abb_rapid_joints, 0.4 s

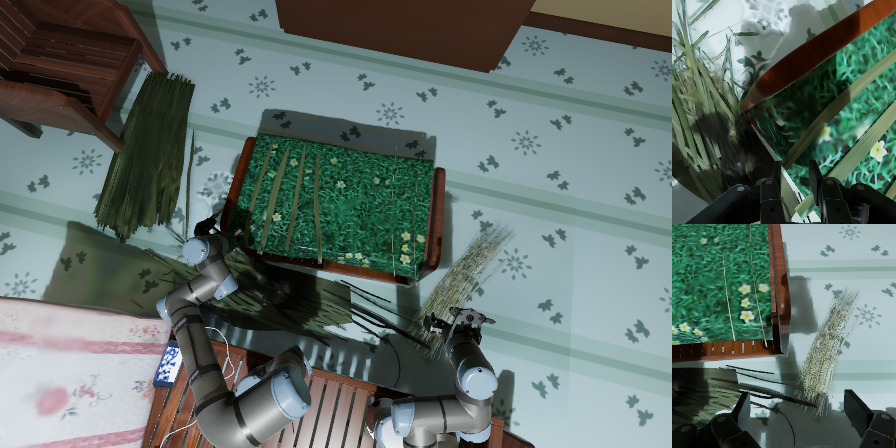R joints -72 -54 -112 -78 83 16, 372 -293 625, 46 1 -89, 1 -100 -1, 88. L joints -43 -84 -115 -58 73 -14, 482 450 444, 36 -3 -93, 79 -52 32, 30. Camera 238 12 1696, 30 8 -95, 24 -97 0
T_ROB_R: MoveAbsJ [-71.6,-53.7,-111.5,-78.3,82.5,16.2], vmax, fine, tool0;
T_ROB_R: g_MoveTo 87.6;
T_ROB_L: MoveAbsJ [-43.1,-83.7,-115.1,-57.9,73.5,-13.9], vmax, fine, tool0;
T_ROB_L: g_MoveTo 30.0;

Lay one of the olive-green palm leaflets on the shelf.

T_ROB_L: MoveAbsJ [-54.4,-108.3,-81.3,-75.0,83.2,9.5], vmax, fine, tool0;
T_ROB_L: g_MoveTo 30.1;
